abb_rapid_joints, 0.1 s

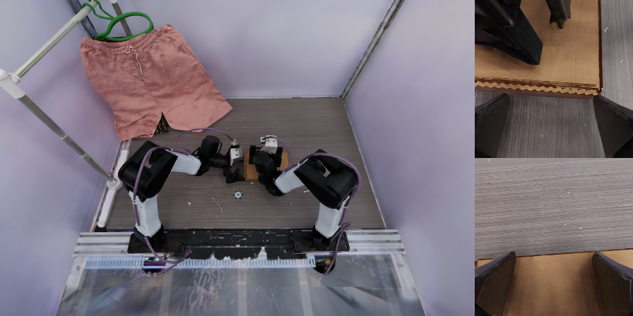R joints 42 107 34 48 45 17, 370 -121 49, 95 -9 -30, -9 -100 0, 78. L joints -33 113 50 25 48 29, 298 -21 32, 5 -91 -41, -100 -6 1, 88. Camera -116 -7 855, 49 1 -87, -1 -100 -1
T_ROB_R: MoveAbsJ [41.9,107.4,34.4,48.4,44.7,17.3], vmax, fine, tool0;
T_ROB_R: g_MoveTo 77.7;
T_ROB_L: MoveAbsJ [-32.6,113.0,49.7,25.3,47.5,29.2], vmax, fine, tool0;
T_ROB_L: g_MoveTo 88.5;

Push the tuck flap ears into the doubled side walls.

T_ROB_R: MoveAbsJ [41.8,107.9,34.5,45.3,43.2,16.6], vmax, fine, tool0;
T_ROB_R: g_MoveTo 77.8;
T_ROB_L: MoveAbsJ [-33.0,111.7,48.1,25.6,47.1,29.1], vmax, fine, tool0;
T_ROB_L: g_MoveTo 87.6;
